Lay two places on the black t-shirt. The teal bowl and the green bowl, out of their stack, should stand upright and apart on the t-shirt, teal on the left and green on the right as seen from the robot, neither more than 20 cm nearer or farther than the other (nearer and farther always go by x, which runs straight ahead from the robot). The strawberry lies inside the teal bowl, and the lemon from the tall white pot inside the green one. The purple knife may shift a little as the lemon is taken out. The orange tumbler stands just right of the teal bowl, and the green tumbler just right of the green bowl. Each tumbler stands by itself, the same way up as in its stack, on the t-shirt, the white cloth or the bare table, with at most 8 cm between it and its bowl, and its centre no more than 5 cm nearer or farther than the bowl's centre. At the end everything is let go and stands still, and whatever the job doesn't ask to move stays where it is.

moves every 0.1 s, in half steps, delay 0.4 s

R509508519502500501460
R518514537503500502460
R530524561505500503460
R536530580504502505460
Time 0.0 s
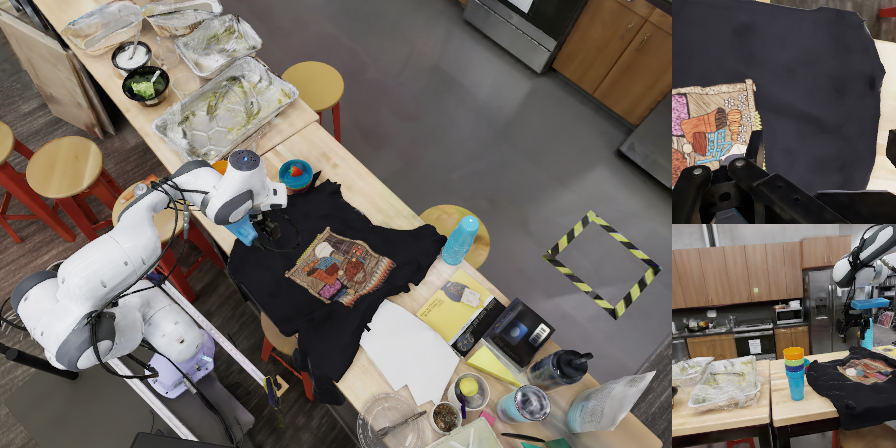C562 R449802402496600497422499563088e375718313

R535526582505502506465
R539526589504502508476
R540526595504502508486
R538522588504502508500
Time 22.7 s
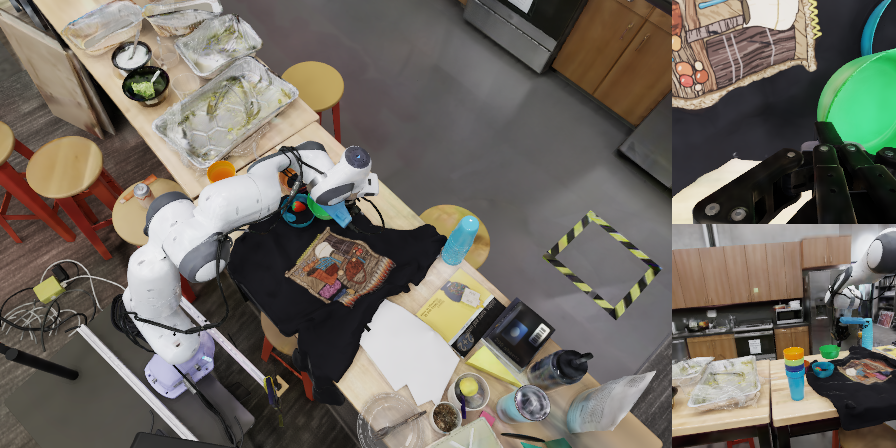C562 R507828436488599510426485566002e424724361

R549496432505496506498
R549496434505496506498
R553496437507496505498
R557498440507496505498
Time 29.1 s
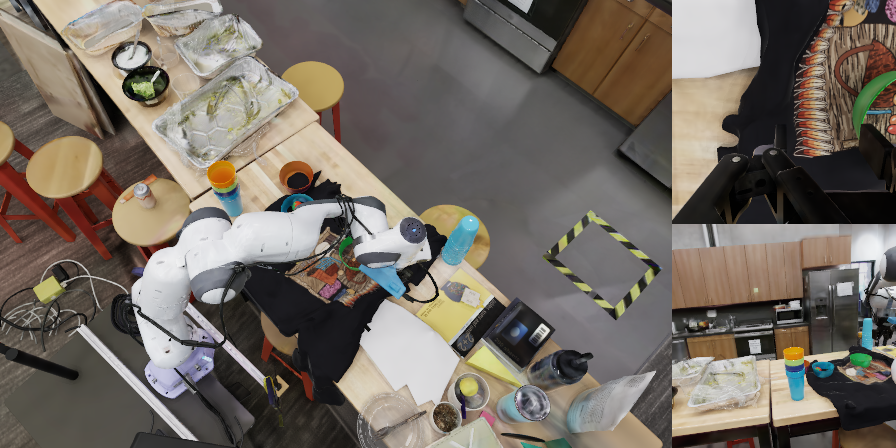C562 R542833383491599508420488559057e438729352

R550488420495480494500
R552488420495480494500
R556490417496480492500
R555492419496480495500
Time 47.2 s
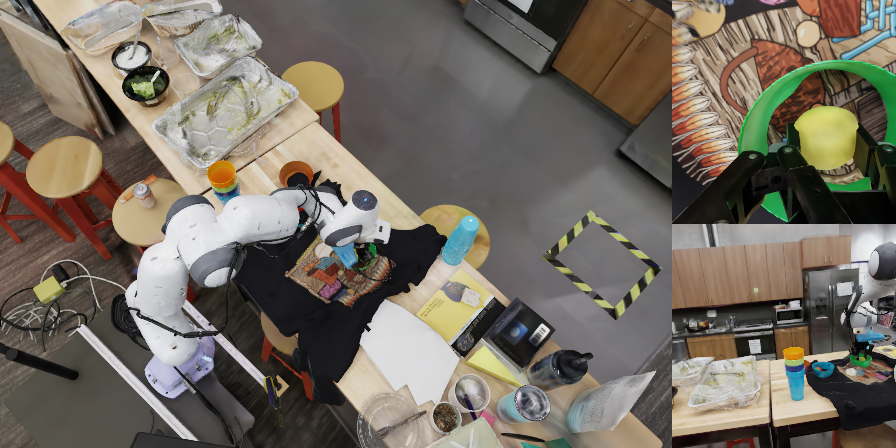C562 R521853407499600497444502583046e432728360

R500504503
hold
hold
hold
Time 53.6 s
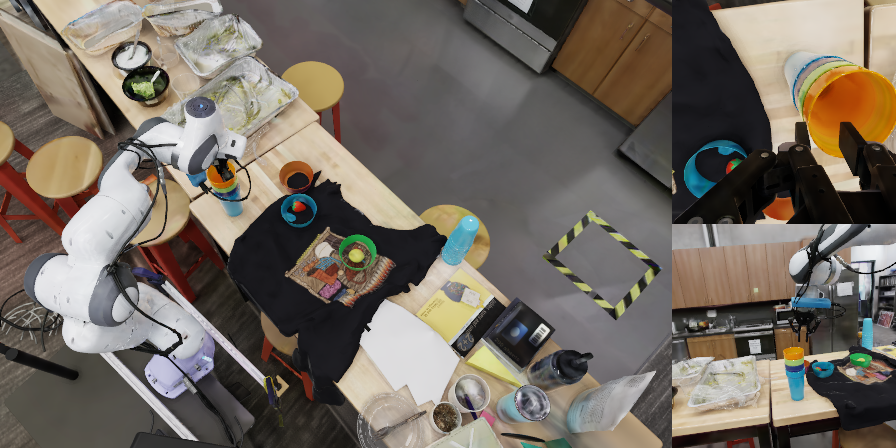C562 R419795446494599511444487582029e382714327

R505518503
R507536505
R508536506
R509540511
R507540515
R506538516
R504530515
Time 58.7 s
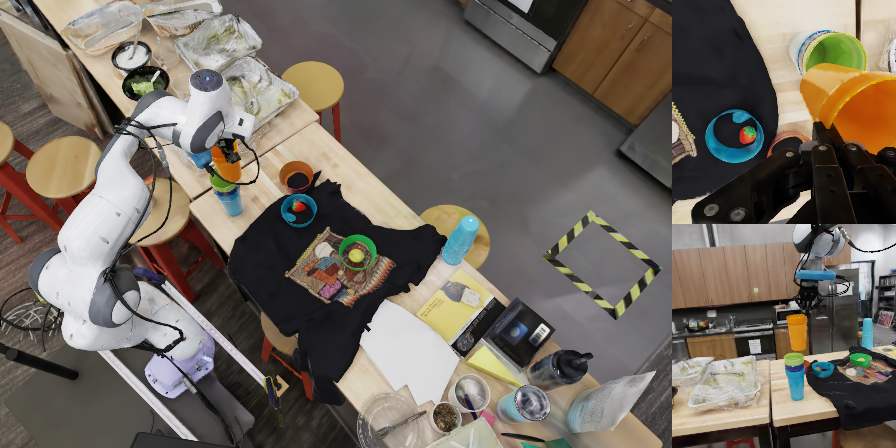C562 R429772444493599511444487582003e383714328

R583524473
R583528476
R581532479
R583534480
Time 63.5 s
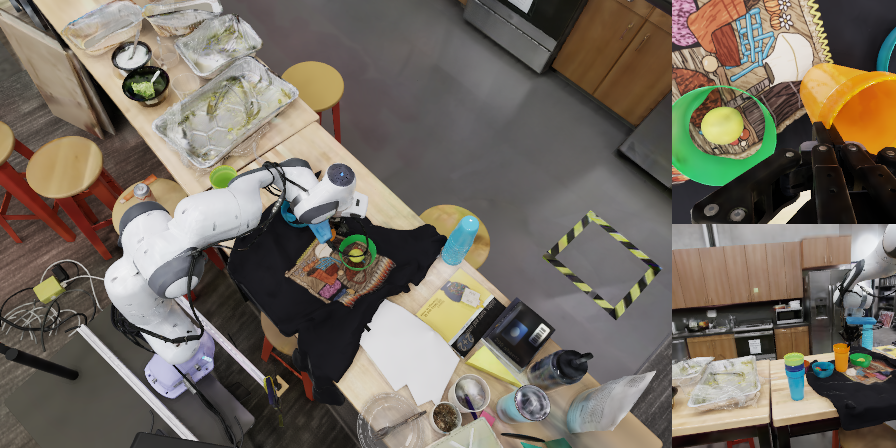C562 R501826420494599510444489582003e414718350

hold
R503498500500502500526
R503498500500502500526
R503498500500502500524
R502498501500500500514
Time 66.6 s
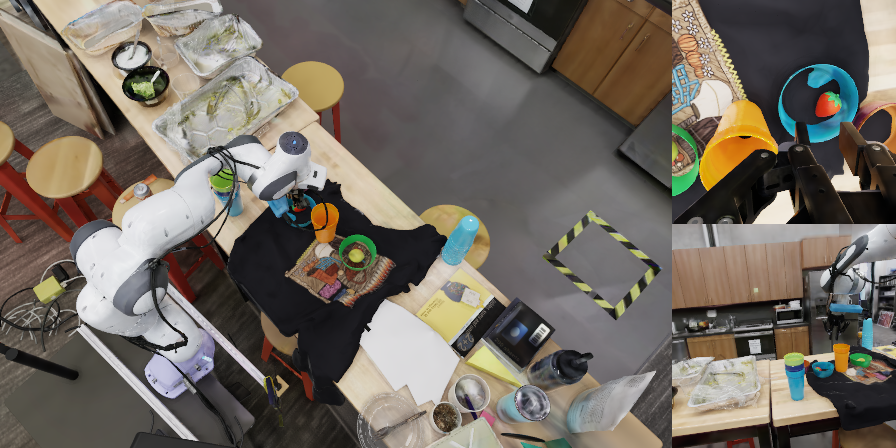C562 R470806432493599512444486581029e396713338

R418490508
R414492510
R412494513
R416496511
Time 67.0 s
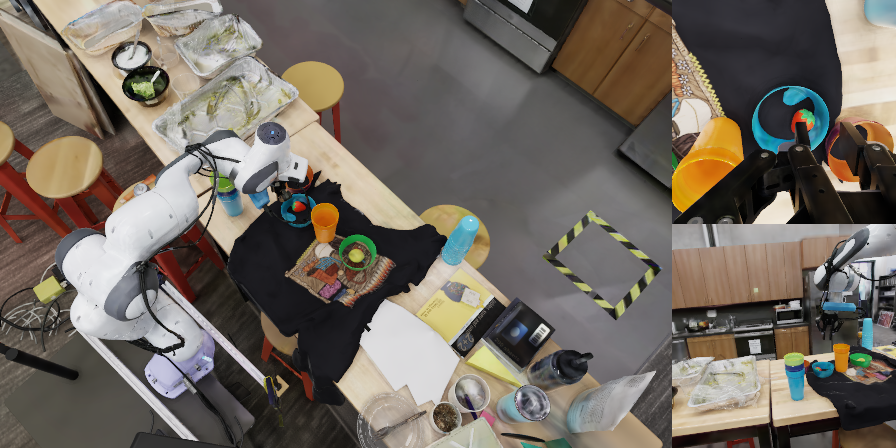C562 R457803436493599512443487581029e392713334

R412500513
R414502514
R417504512
R441506507
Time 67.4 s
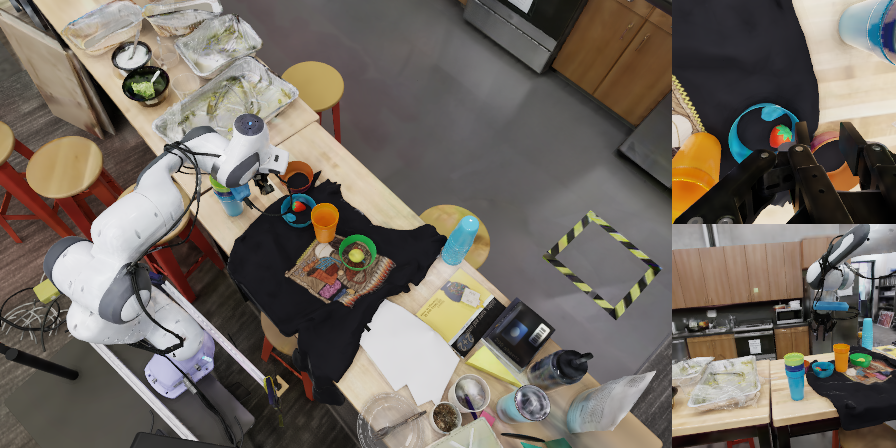C562 R445801440494599511443488581029e388713331

R452506502
R460508504
R463508503
R465508504
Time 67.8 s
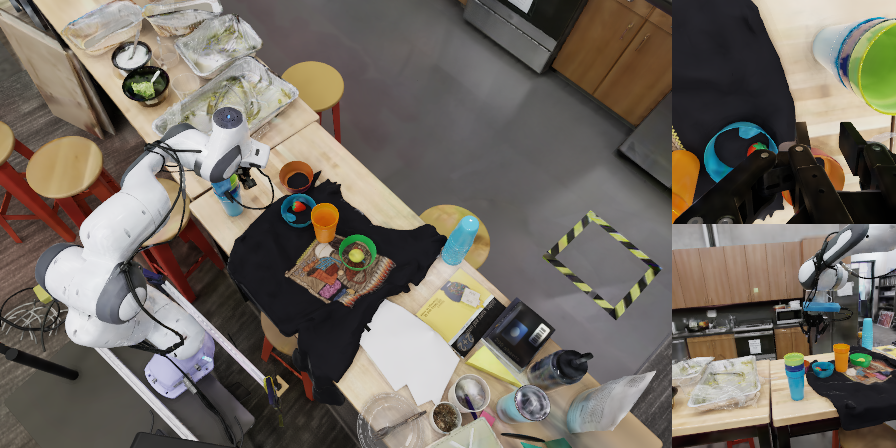C562 R432801443494599510443488581029e386714330

R469508502
R474508501
R477508501
R479508502
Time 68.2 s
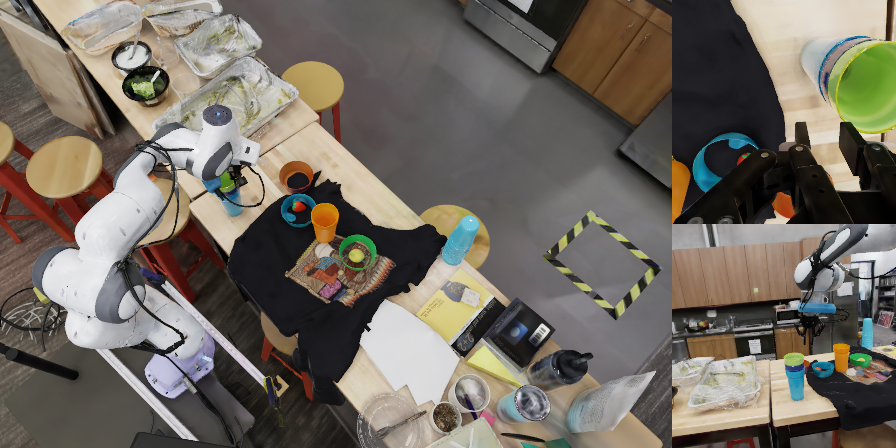C562 R426801445493599510443488581029e385714329

R479506502
R482506502
R487506501
R493506500
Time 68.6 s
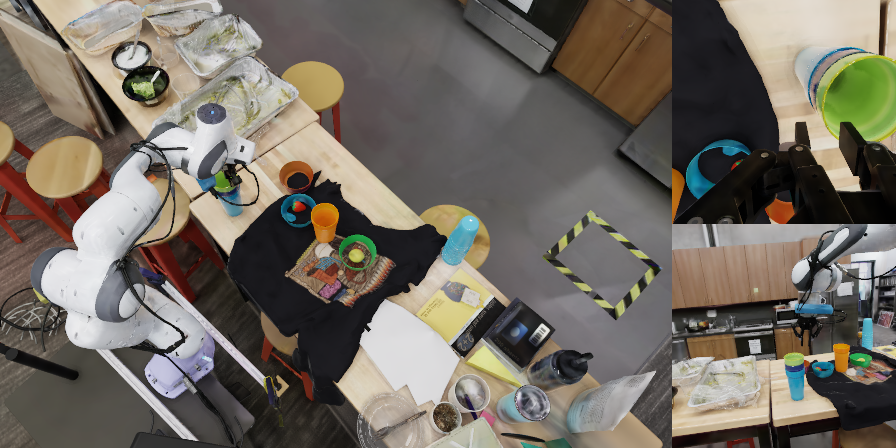C562 R423801446493599509443488581029e384714329

R496506499
R497506498
R498506499
hold
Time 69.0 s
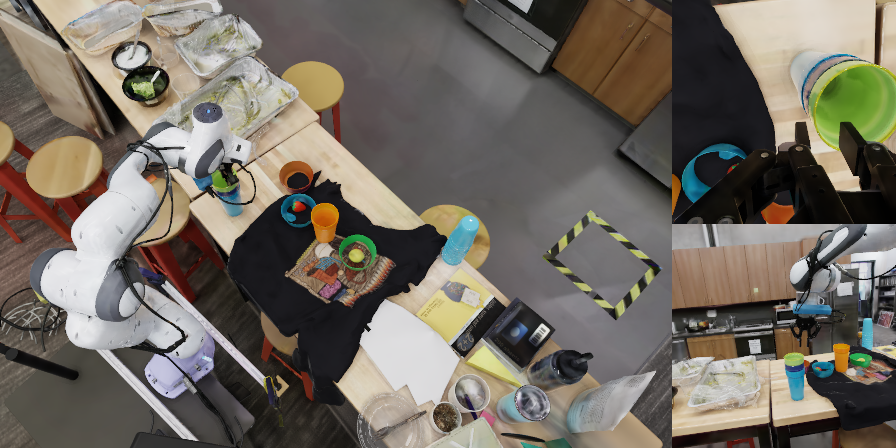C562 R421801446493599509443489581029e384714329

hold
hold
hold
hold
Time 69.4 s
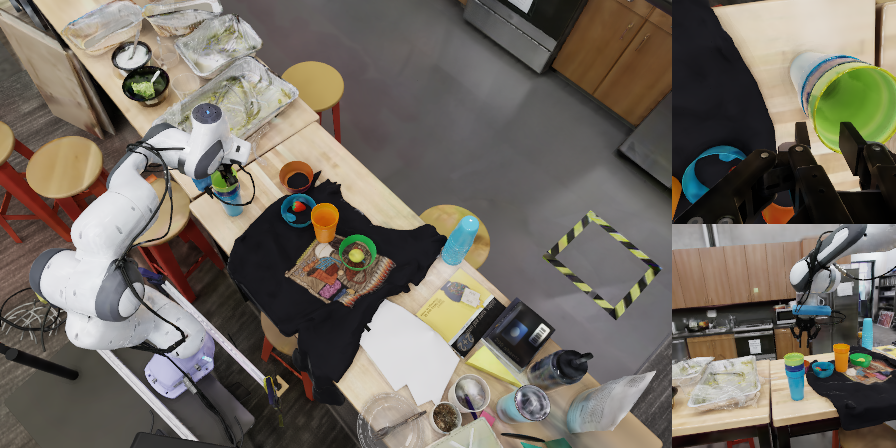C562 R420802446493599509444488582029e384714329

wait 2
R500518503
R498534506
R498536506
R498540506
R500540510
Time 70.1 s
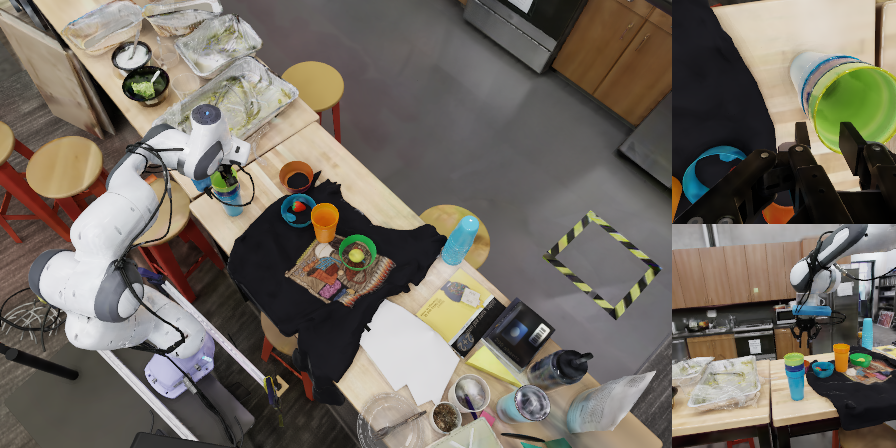C562 R420802446494599510444488582029e384714329

R500538510
R500530510
R500526510
R500522510
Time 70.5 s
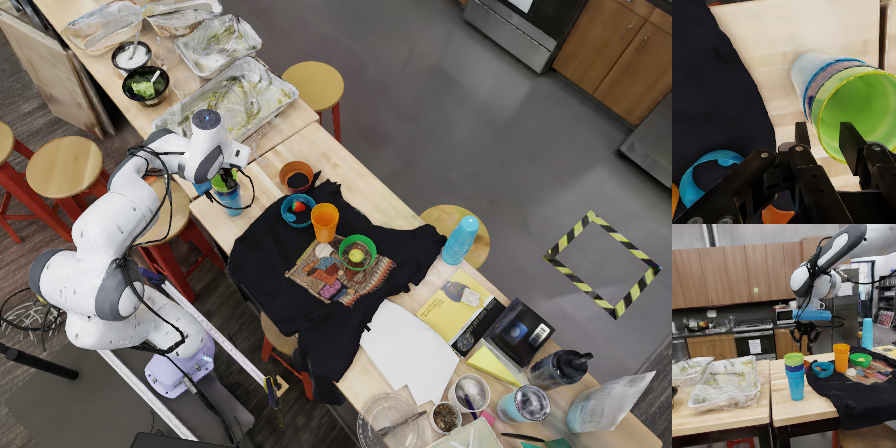C562 R420807446494599510444488582029e384714329

R500522510
R499522509
R499520509
R499518509
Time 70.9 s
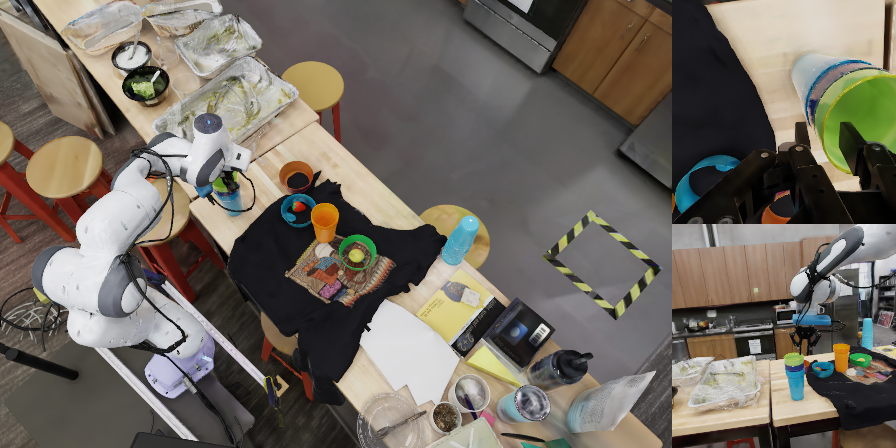C562 R420811446494599510444488582029e385714331

R499518509
R500514507
R500512507
R500508507
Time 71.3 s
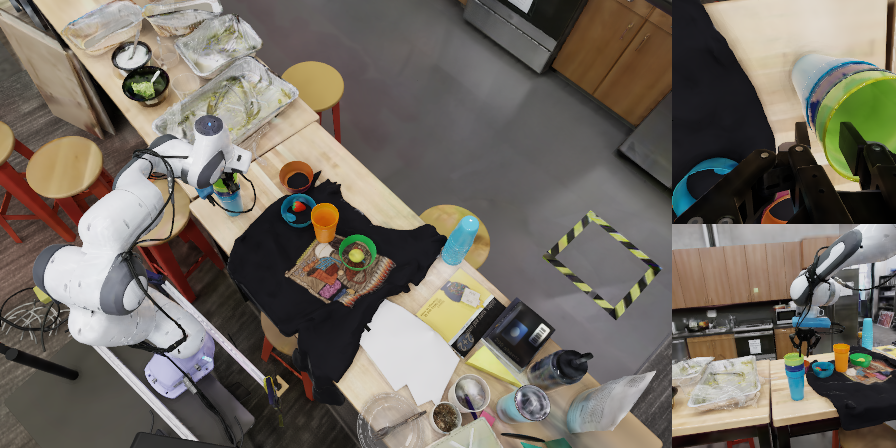C562 R420813447494599510444488582029e385714332

R500506507
R500506507499498502471
R500506507499498502471
R500506507499498502474
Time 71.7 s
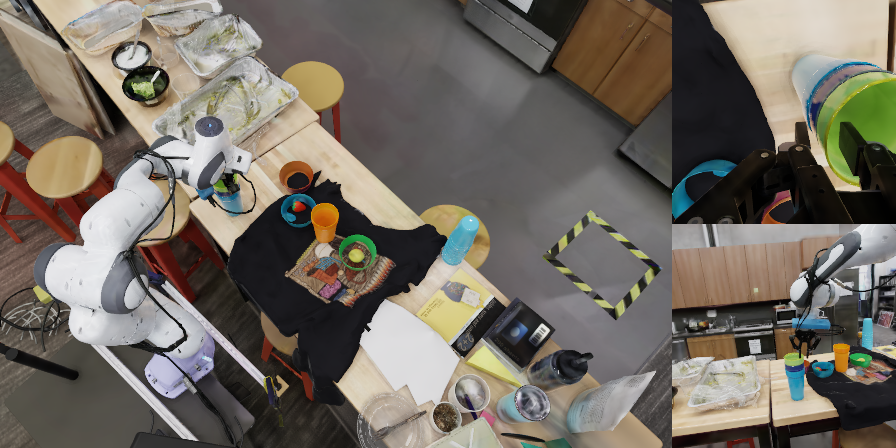C562 R419814447494599510444488582029e386713332

R500502507500498500485
R501500506500498500495
hold
hold
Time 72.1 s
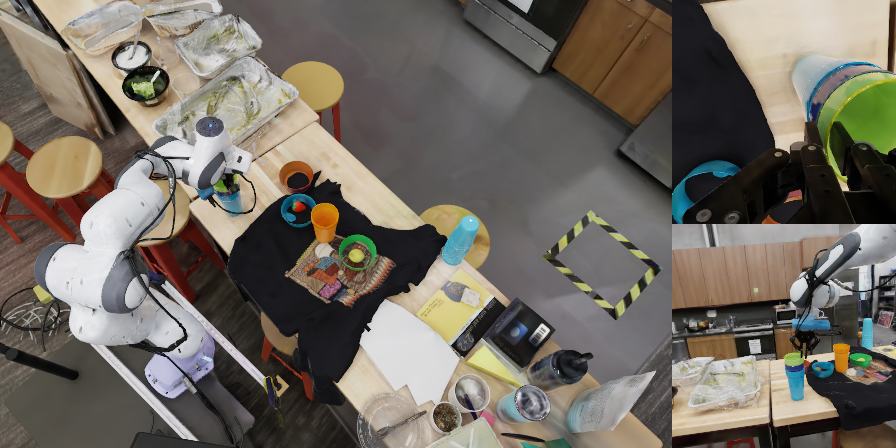C562 R419815447494599510444488582010e386713333

hold
hold
hold
hold
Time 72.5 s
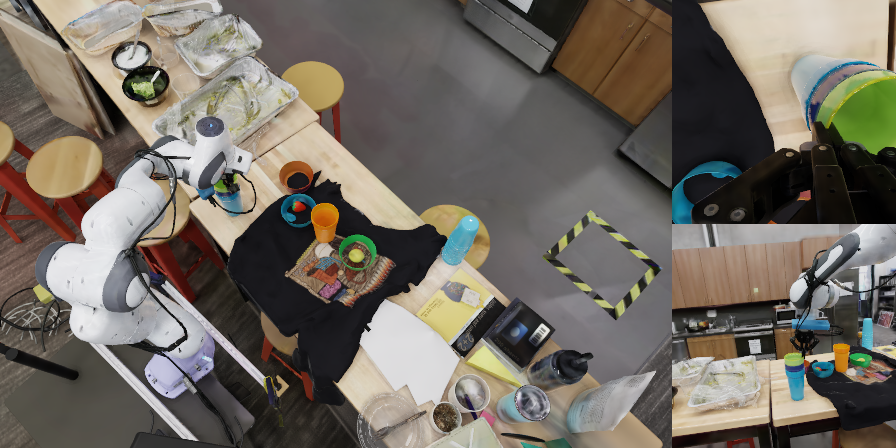C562 R419815447494599510444488582003e386713333

hold
hold
hold
hold
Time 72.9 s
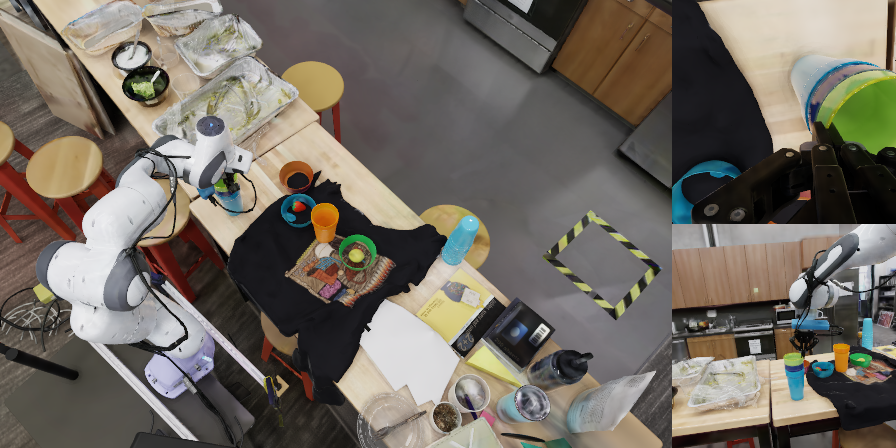C562 R419815448494599510444488582003e386713334

hold
R500482497
R500464497
R500434497
R499410494
R501380491
R504358488
R506346485
R508342481
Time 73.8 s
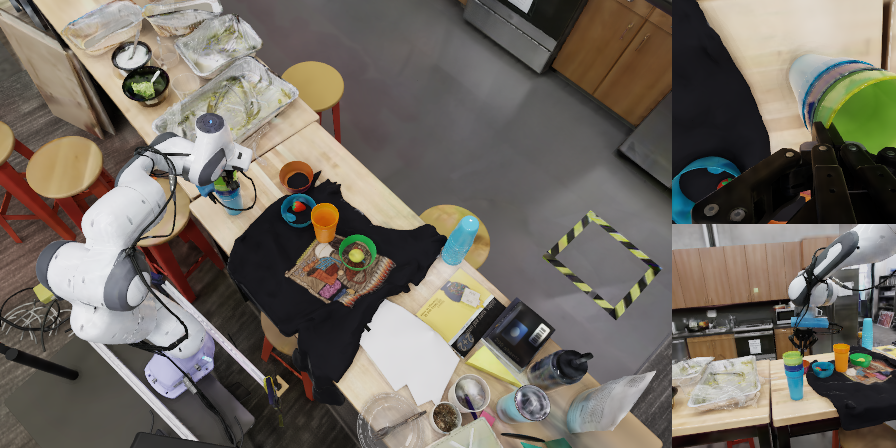C562 R419812449493599510443488581003e386713333

R535376468
R562412458497506498496
R574446452496506499496
R584472447496504499496
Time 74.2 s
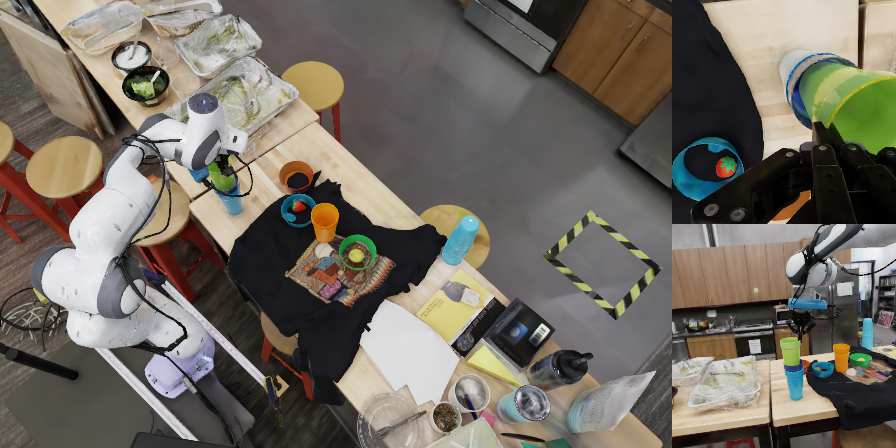C562 R418793450493599511442487580003e384714330

R588484445
R587490444
R588490442
R589492441
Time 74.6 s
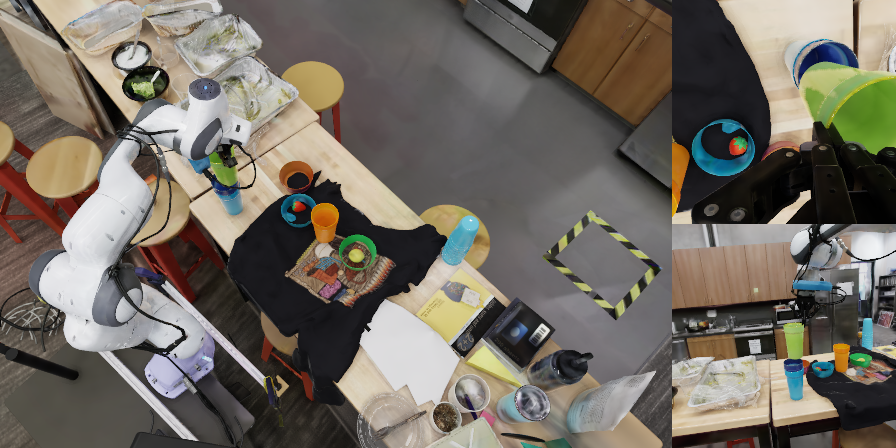C562 R425780446492599512444486581003e384714328

R585492443
R588494442
R589494443
R587496447
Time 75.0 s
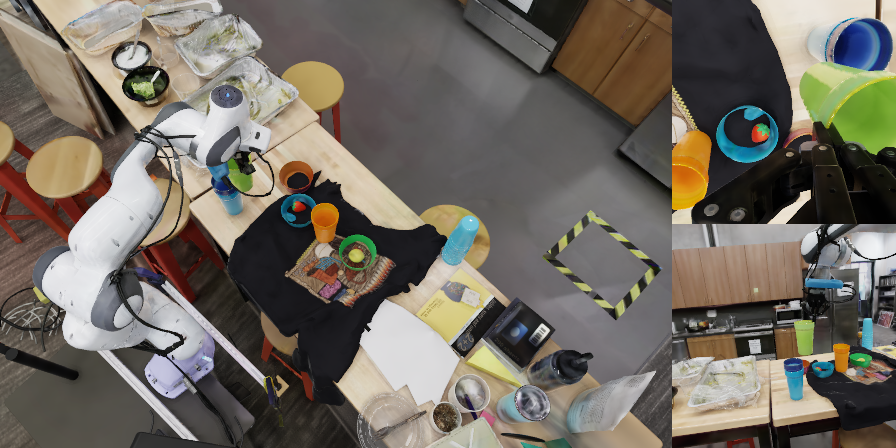C562 R438780440492599512444486582003e385714327

R587496447
R590496446
R587494447
R589494448
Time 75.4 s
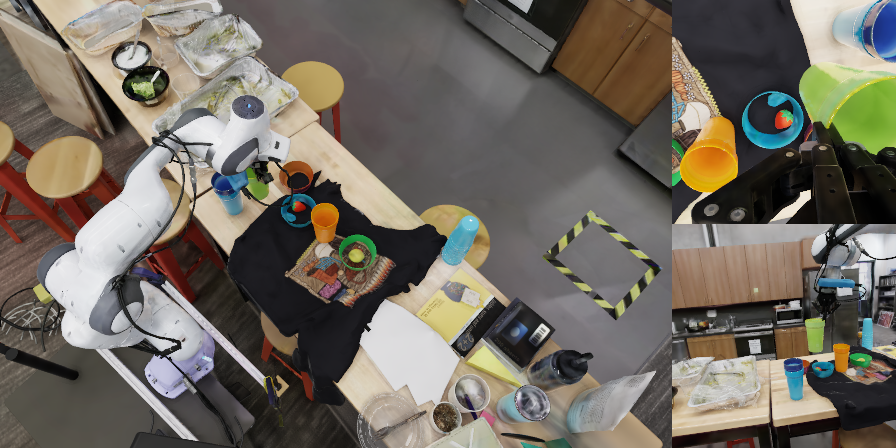C562 R451780433493599512444486582003e386714327

R590494446
R586494448
R587494447
R589494448
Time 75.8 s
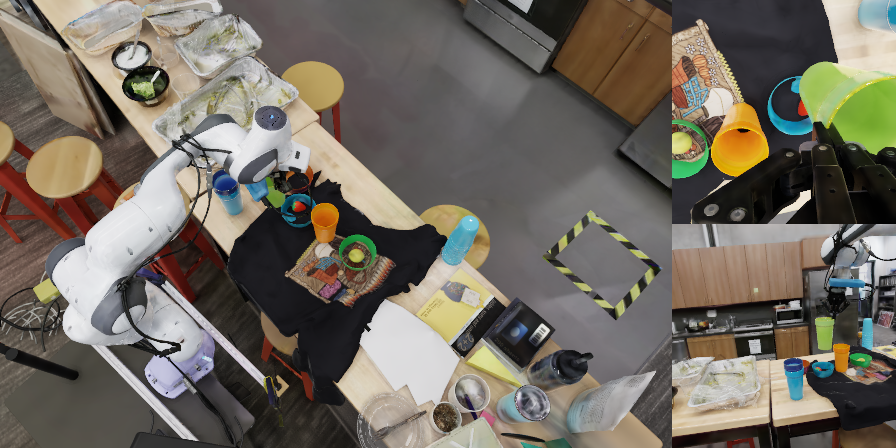C562 R463781427493599512444486582003e389713329

R587494447
R589494448
R590494446
R589494448
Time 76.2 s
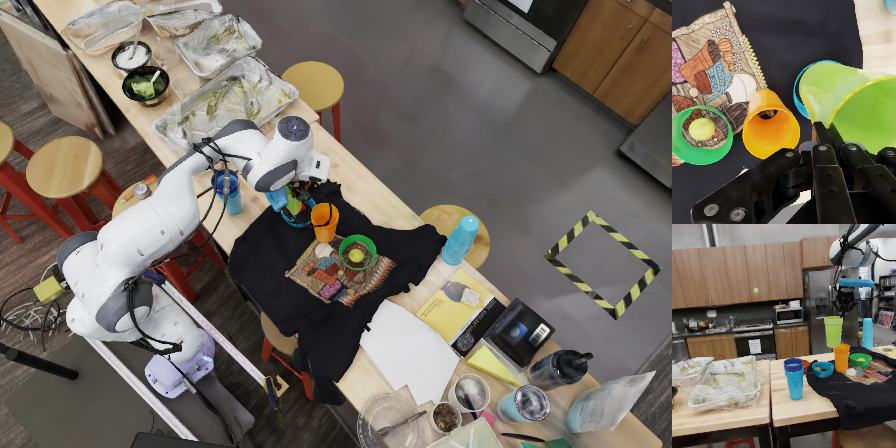C562 R476781421493599512444486582003e393713331

R589494448
R590492449
R588492449
R588492449
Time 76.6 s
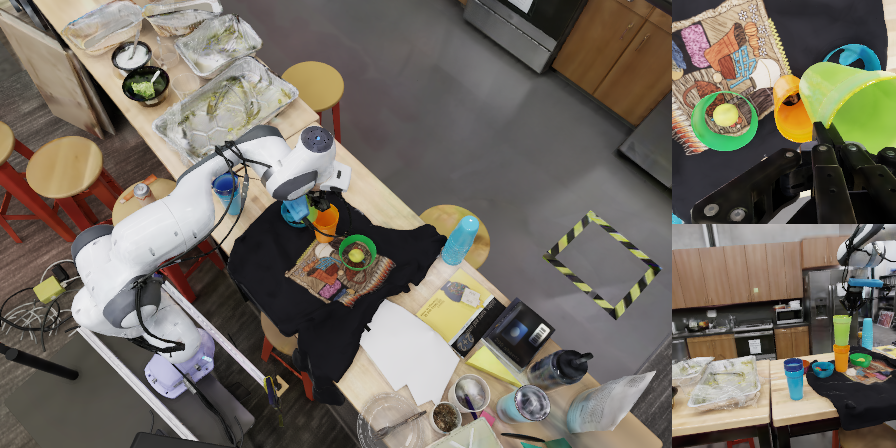C562 R489782414493599512444486582003e397713334

R590492449
R586492451
R588492452
R589492455
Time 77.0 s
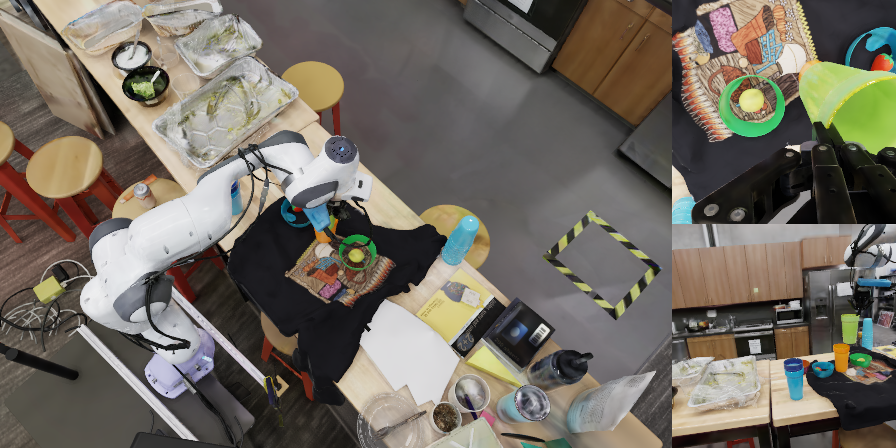C562 R502783408494599512444487582003e403714338

R586492458
R588492459
R588492459
R587492461
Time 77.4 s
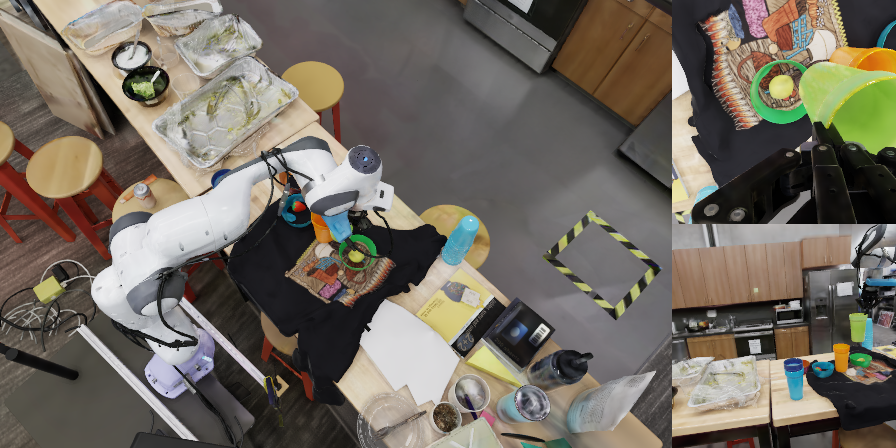C562 R515783400495599510444489582003e410716342

R587502461
R587510461
R584514464
R578530467
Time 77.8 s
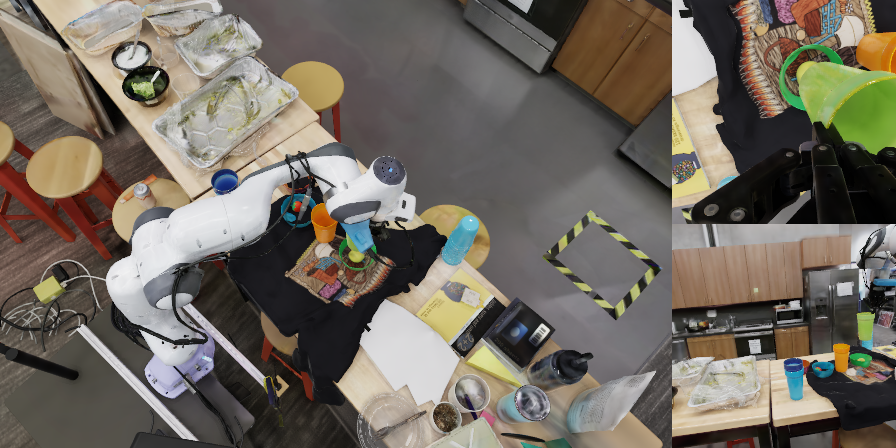C562 R527784394495599509444490582003e418718346

R573542471
R563548474
R552558478
R545566485
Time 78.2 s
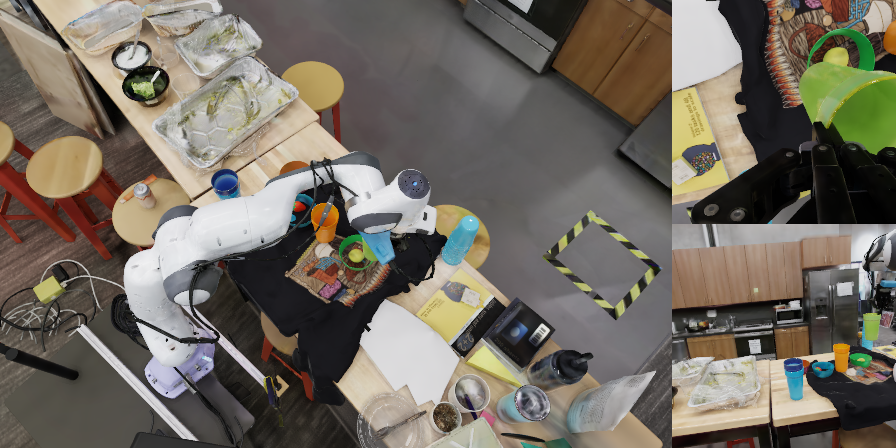C562 R539788388494599509444489582003e428723350

R537568490
R526574494
R515578496
R508574496
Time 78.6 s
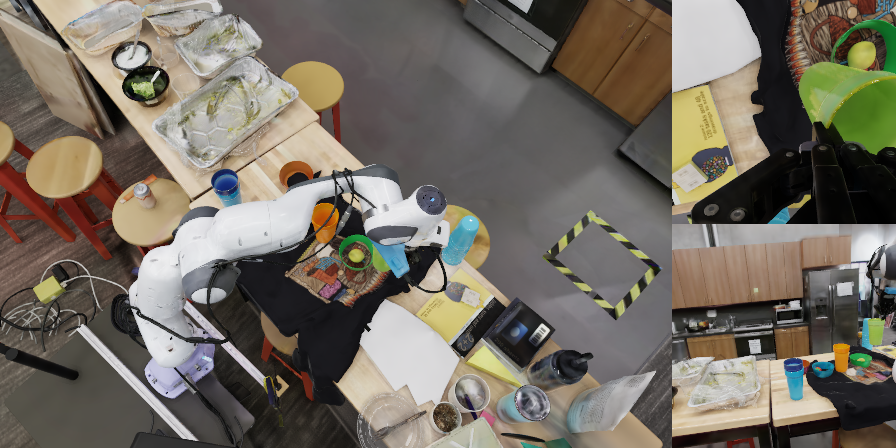C562 R547798383492599508444489582003e435728352

R502552497
R498540499505502496496
R497532500505502496496
R494528501507502497496
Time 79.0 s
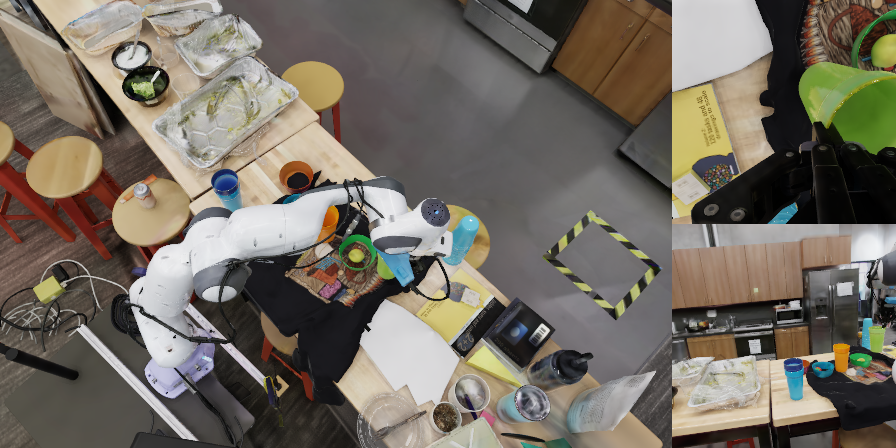C562 R551811383492599508443489582003e439731354

R494524501506502499496
R496520502
R499516502
R499514504505502496496
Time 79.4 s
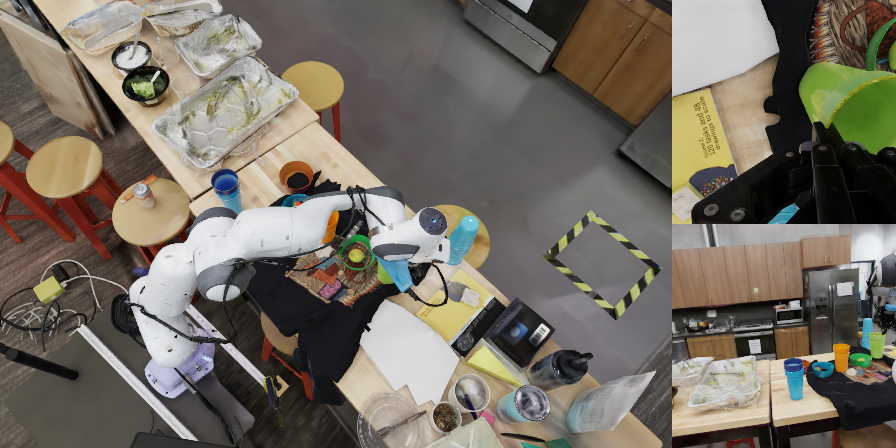C562 R552819382492599507443490582003e441732355

R500512503505502496496
R498512503507502497496
R496508502506502499496
R499504502
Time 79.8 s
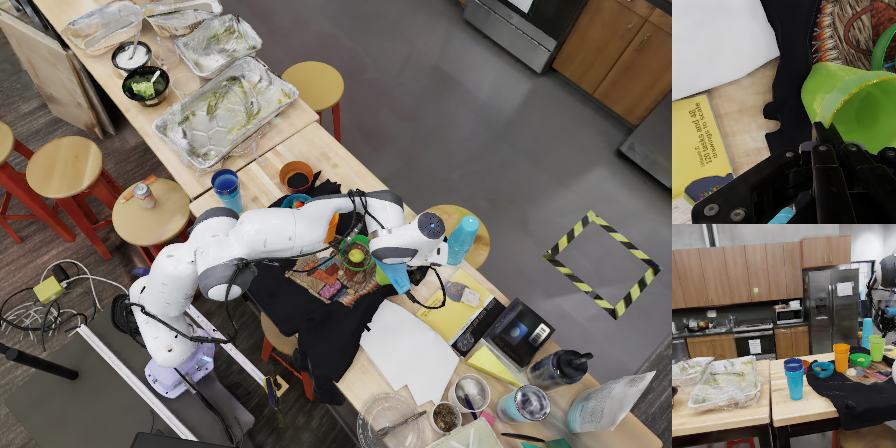C562 R551824382492599507444489582003e441733355

R499500502
hold
hold
R499500502506502499526
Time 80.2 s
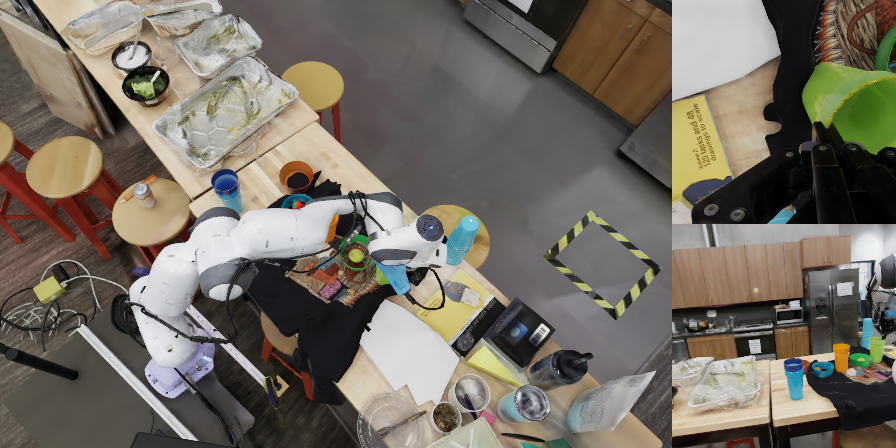C562 R551826382493599508443490582003e441733355

R497500500504502498526
R497500500504502498524
R496496499501500498514
R496492499
R496490499
